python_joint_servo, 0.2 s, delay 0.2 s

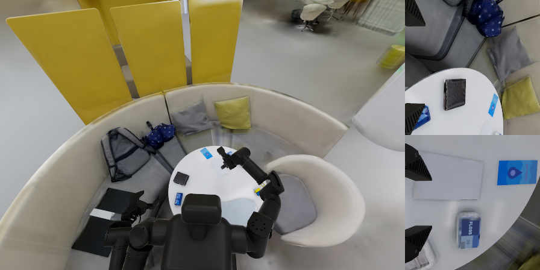R joints -63 -36 60 -87 -88 78 -38, 561 -185 108, 40 -3 -92, 54 -80 26, 71. L joints 61 10 48 -153 29 36 -31, 271 344 171, 79 -21 -58, -27 -96 -1, 108. Camera -106 -21 1284, 63 4 -77, 6 -100 0
right.servo_j([-1.102, -0.632, 1.044, -1.511, -1.541, 1.353, -0.668])
right.gripper.move(0.071)
left.servo_j([1.070, 0.178, 0.833, -2.679, 0.498, 0.630, -0.549])
left.gripper.move(0.108)

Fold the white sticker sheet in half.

right.servo_j([-1.110, -0.721, 1.053, -1.612, -1.683, 1.342, -0.768])
right.gripper.move(0.076)
